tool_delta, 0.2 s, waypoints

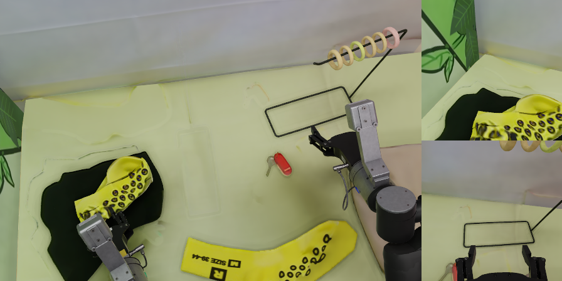R 247 942 359, -19 59 79, 97 -2 25, 70. L -219 1005 181, -45 55 71, 84 0 54, 46. Camera 1091, 0 94 33, 100 0 0

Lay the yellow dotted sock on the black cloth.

L500489503500499500459
